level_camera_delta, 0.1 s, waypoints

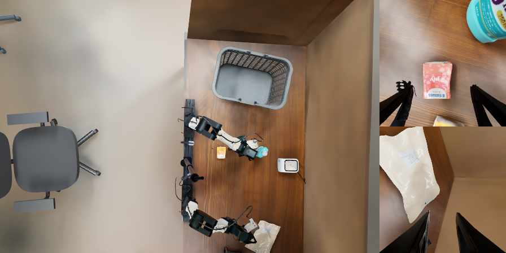R 447 1876 -663, 74 42 -52, 26 -90 -35, 36. L 394 1930 -86, 28 96 5, 26 -3 -97, 82. Camera 2009, 3 100 2, 100 -3 0

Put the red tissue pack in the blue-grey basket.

R500500500500500500501 L496542508504501505501
